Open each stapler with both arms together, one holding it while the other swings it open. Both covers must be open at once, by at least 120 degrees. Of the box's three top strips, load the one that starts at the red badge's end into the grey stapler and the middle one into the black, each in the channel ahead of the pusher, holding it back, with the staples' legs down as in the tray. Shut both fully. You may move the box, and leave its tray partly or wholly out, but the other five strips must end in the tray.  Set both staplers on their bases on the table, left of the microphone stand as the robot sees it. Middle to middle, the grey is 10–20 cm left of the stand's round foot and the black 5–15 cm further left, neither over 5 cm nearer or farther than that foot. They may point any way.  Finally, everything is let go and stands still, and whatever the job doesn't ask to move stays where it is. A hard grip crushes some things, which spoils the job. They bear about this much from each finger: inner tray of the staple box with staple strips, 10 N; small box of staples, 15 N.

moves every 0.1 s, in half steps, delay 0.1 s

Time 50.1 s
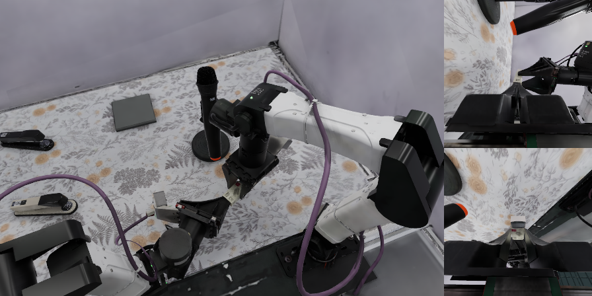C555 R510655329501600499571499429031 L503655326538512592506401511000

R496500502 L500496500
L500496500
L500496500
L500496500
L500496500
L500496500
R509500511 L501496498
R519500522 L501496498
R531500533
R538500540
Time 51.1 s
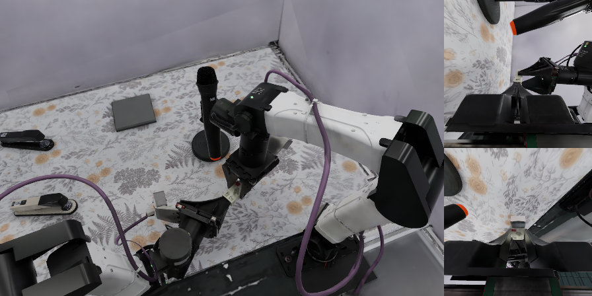C555 R511655330500600499570499428031 L503654326538511592505401510000

R555516541 L503504499504508512514
R566530541501492498500 L503514499507514526507
R561534531501490498500 L502518501507514529506
R551548524503488499500 L502522501509518537500
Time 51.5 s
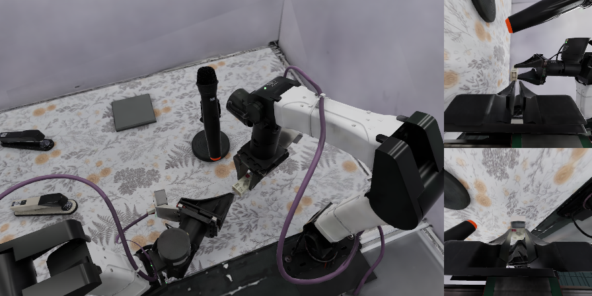C555 R519659337501600497567498426031 L504653326541509591509401506006

R541560522504488501500 L502522501510520543500
R533554519504490501500 L501522498509518537505
R520562518506492502500 L502522497510518540508
R508572517506492502500 L502526497507520543507
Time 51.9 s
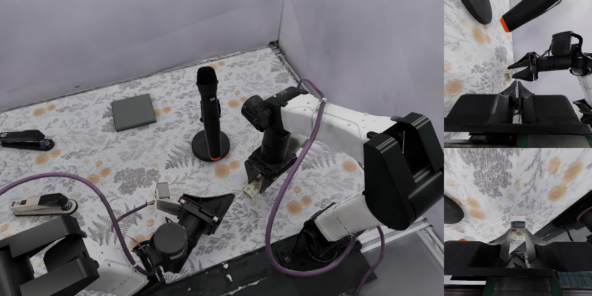C555 R524667338501600497569497427031 L505654327546510588522402499010

R506574513504492501500 L501526498507518540500
R505560515504494501500 L500526500508520546500
R502542518508494503500 L504528498510522550500
R502524518508496503500 L506530499512524554508
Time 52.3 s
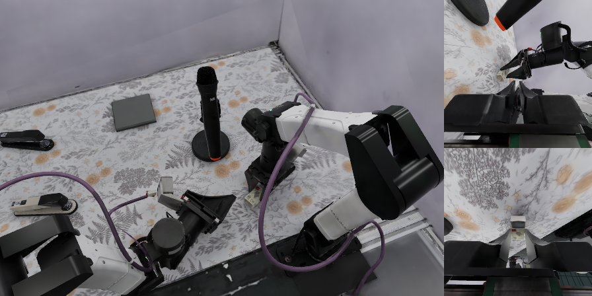C555 R524676337501600496570496428031 L505656327551512585535406493012

R504516512506496502500 L506530499513526557508
R506508509 L504532498514528559510
R508506506 L502534497514528559505
R511504502501496498514 L503534495514528559508
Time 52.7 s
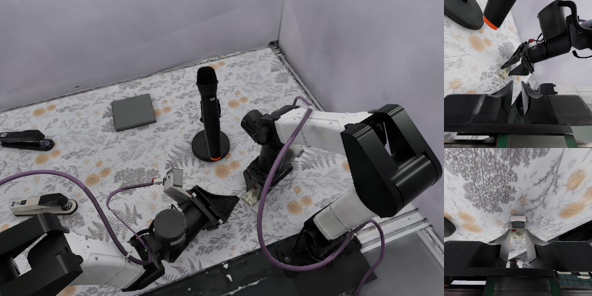C555 R524678339499600499570499428031 L507657327558517580554418479023

R511504502501496498514 L502536494514528559505
R523504515501498498511 L502538494513528561507
R533504526 L499536494514528559500
R539504535 L498534496514526559507
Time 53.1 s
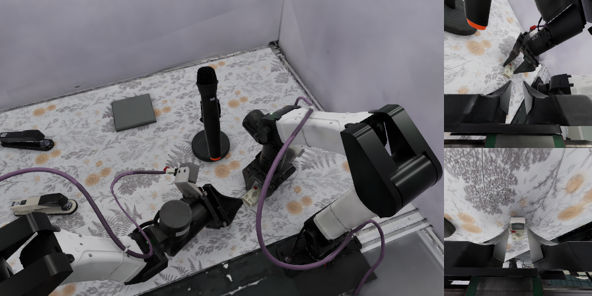C555 R525679340499600499570500429044 L509660327562524575566433467030

R536502533 L494532494511524555505
R526498529501494498500 L492530494508520546500
R513494523503494499500 L492528494508520546505
R507494519504494498500 L493528493510522550505
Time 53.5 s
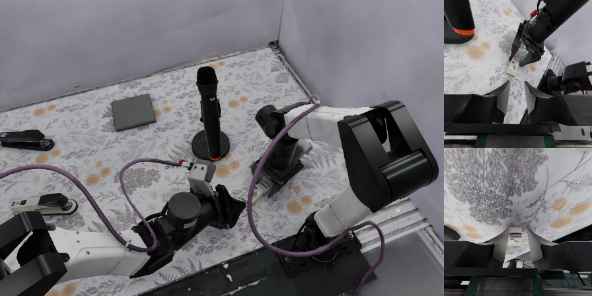C555 R530680343499600497570499428044 L510663327564532570575452454037

R503494517504496498500 L496528492512526554516
R502494516 L497530491513528557513
R502494516 L495534489512528558509
R502494516 L494540487511528560500
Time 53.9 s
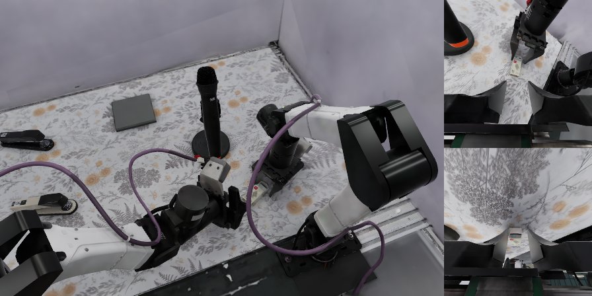C555 R531680343499600497571499430044 L511664328563538567577470444052

R502494516 L495544482511528560500
R501494513 L494552480510528562500
R500494507 L489554481505522551500
R499496502 L485552483498514539500
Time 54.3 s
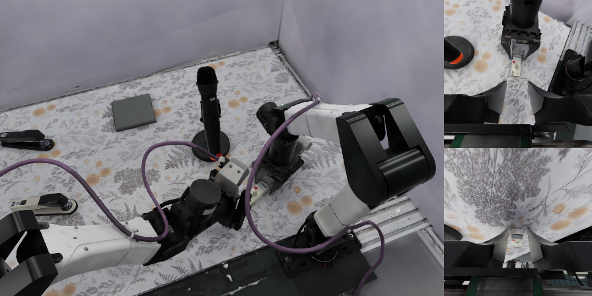C555 R531680345500600499571499430044 L514664328563545563573493432052

L478546486494508527500
L482538488494504520500
L485532490493502517500
L487530491493502514500
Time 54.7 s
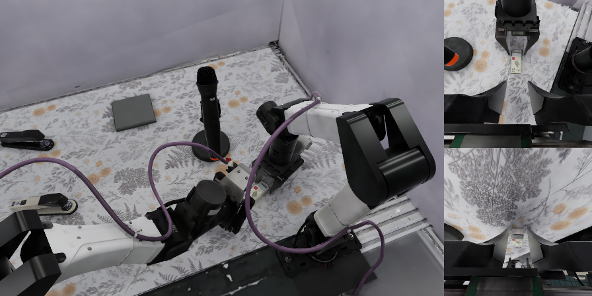C555 R531679345500600499571499430044 L512666327561549562572499430052

L489528491492500512500
L493520493494500508500
L494512494497500505500
L498504499
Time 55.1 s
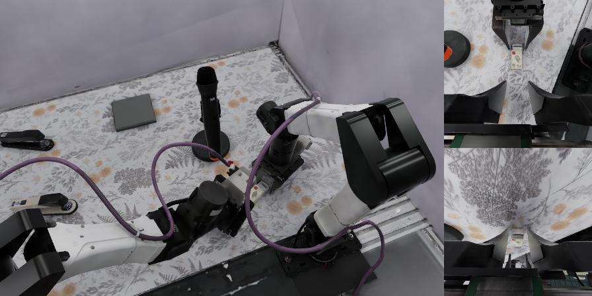C555 R531679345500600499571499430044 L511670326559554560571500430052

L500498500
L502496501
L502496501
L502496501
L502496501
L502496501
L502496501
L502496501
L502496501
L502496501
L502496501
R492500494 L518500517506500492500
R487498491500504500500 L529502529512502486500
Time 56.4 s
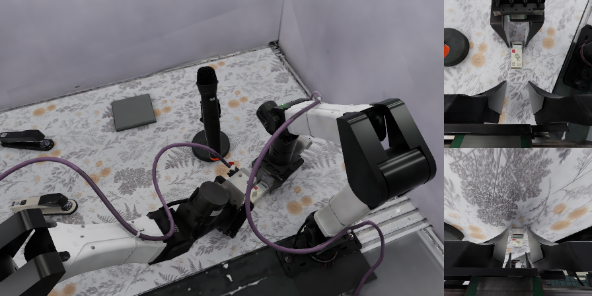C555 R531679345500600499571500430044 L511670326559555560571500430052

R485498490 L534502532513502484500
R488498492500504500495 L530510531509502489500
R494500494498504499495 L525506531507502493500
R499502494498504499494 L523502530506502492500
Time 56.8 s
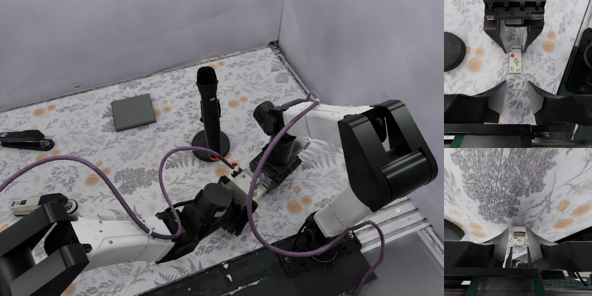C555 R529679345499600500571501430040 L515673329561550561571500429052

R499502494498504499494 L516502523504502493500
R499502494498504499495 L511506519
R499502494 L510504521
R499502494 L512502525
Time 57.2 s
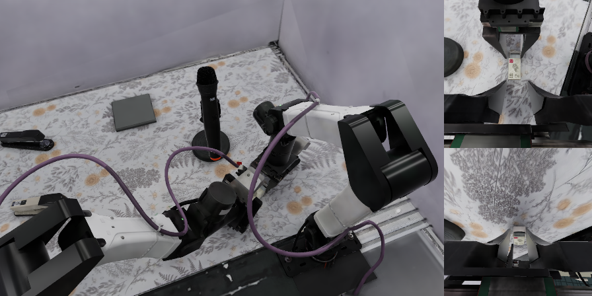C555 R529679345499600500570501429035 L518674331562549562570501429052

R501502496 L512502525501500498500
R502502497 L509504523
R502502497 L503504517
R502502497 L495508511
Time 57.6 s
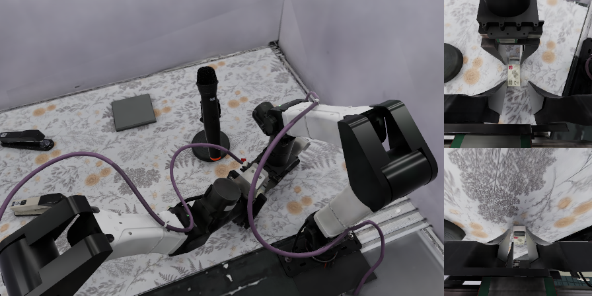C555 R528679345500600500570500428035 L520674333562547562570501429052

R502502497 L493508507
R502502497 L493508507
R502502497498500499495 L493508507497500501495
R502502497498500499495 L493508507497500501495
R502502497498500499494 L493508507497500501494
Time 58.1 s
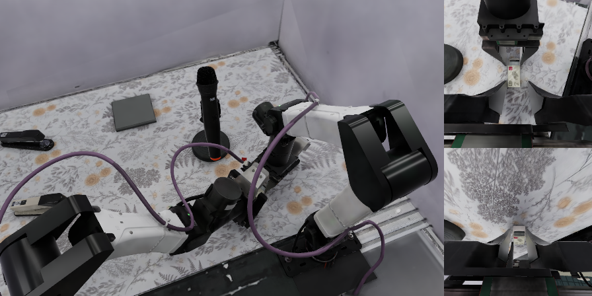C555 R529679345500600500569500428033 L520674334562547562571501429050

R501502498498500499494 L495508504499500502494
R501502498500500500495 L500504500499502502495
L502502497500502500494
L502500497500502500494
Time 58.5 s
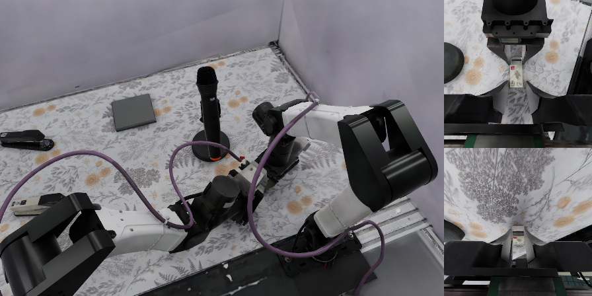C555 R529679344500600500569500428028 L519675335562548562571500429042

L501500498500500500494
L501500498500500500494
L500500500500500500494
L500500500500500500494
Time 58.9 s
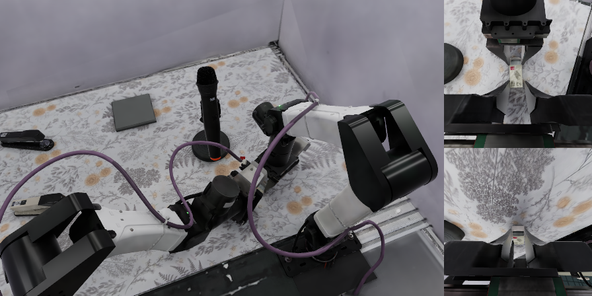C555 R529679344500600500569500428028 L519675335562548562570500429035

L501500498500500500494
L501500498500500500494
L501500498500500500495
L500500500500500500495
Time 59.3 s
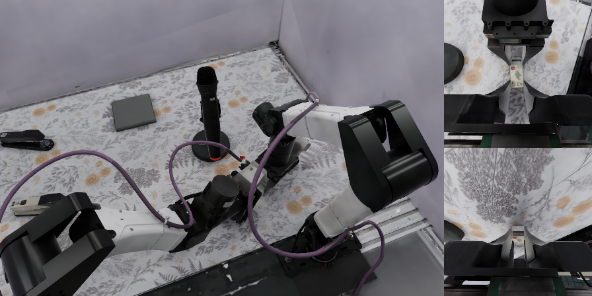C555 R529679344500600500569500428028 L519675335562548562570500429032

L500500500500500500507
hold
hold
hold
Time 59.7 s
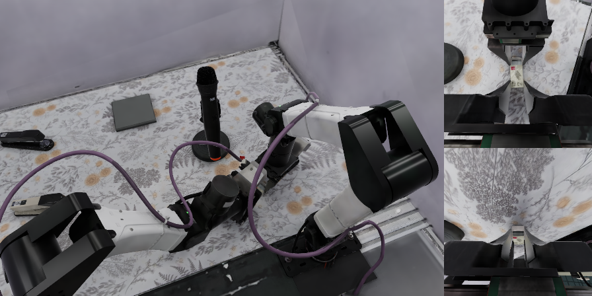C555 R529679344500600500569500428028 L519675335562548562570500429032

R509502508
R518502517
R527502525
R532502531
R535502535
R536500543502494497500
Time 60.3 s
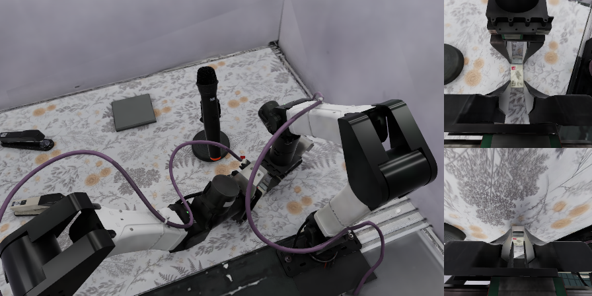C555 R531679345497600497568500427028 L520674335563548562570500429032

R541498551504494493500 L497504498
R543498555506494492500 L497504498
R543498543506494492500 L496504499
R546498532507494493500 L496504499
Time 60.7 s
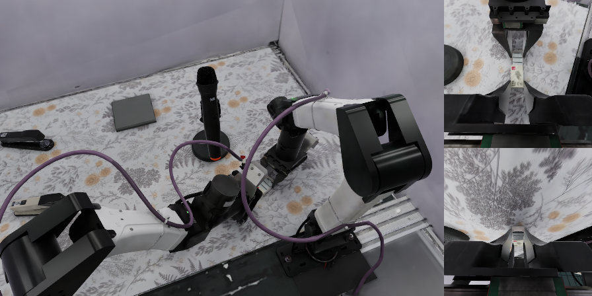C555 R535679349496600496568499427028 L520674335563547561570500428032

R548498518507494493500 L496504499
R548498508507494493500 L496504499
R538498504506492492500 L496504499
R534498499506492492500 L496504499
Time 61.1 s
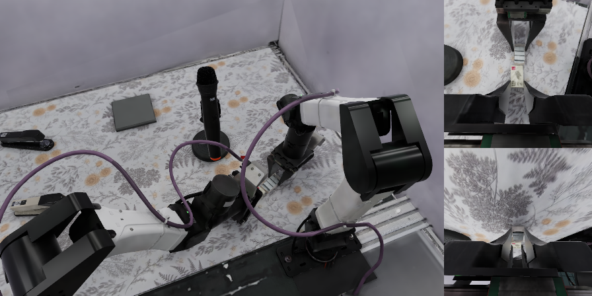C555 R540679349497600497568500427028 L520674334563548561570500428032

R532498499504494493500 L496504499
R533498498503496495500 L496504499
R533498498503496495500 L496504499
R528500497503496495500 L497504498
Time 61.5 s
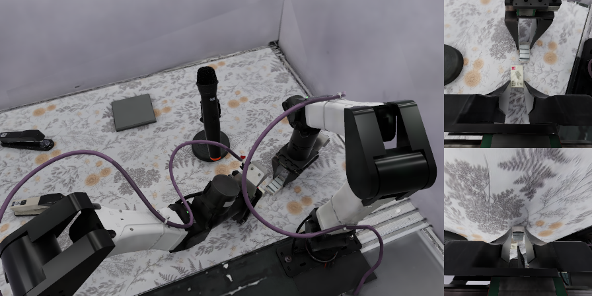C555 R543679348497600498568500427028 L520674335563548561570500428032

R527502496503494495500 L497504498
R527502496503496495500 L497504498
R523502498502496494500 L497504498
R521500502501496496500 L497504498
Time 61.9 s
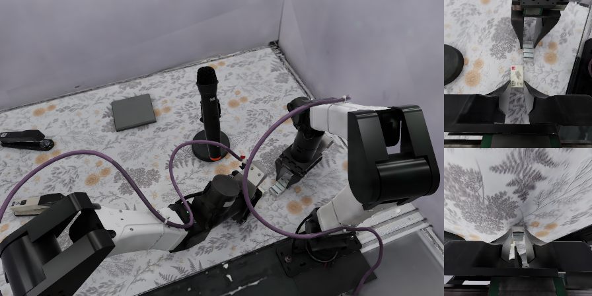C555 R544679347497600499569501427028 L520674335563548562570500429032

R517500504501496496500 L497502498
R517500504501496496500 L498502499
R514500504501496496500
R514500504501496496500 L498502499
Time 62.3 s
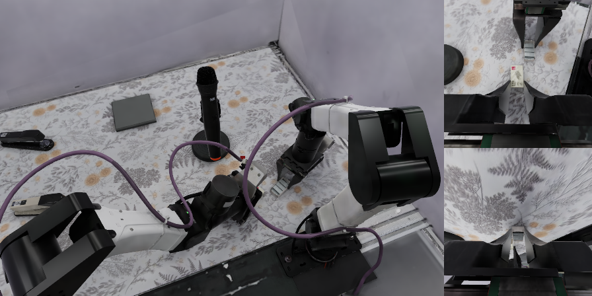C555 R545679347497600499569501428028 L520674335563547562570500429032

R511500505 L498502499
R509500504
R507500504
R507500504
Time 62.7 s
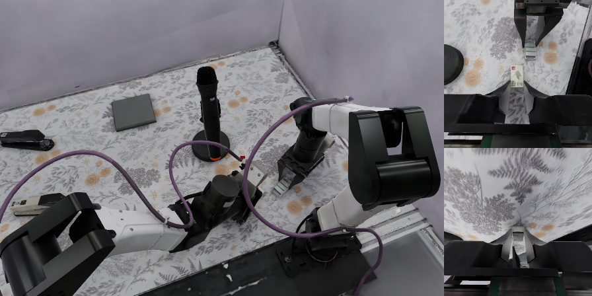C555 R546679347498600499570501429028 L520674335563547562570500429032

R507500504
R507500504
R504500505
R502500504
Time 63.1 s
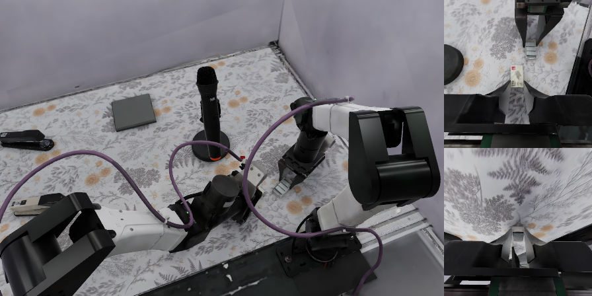C555 R546679347498600499570500429028 L520674335563547562570500429032

R502500504
hold
hold
hold
R501500503501502498515 L498502499499500502519
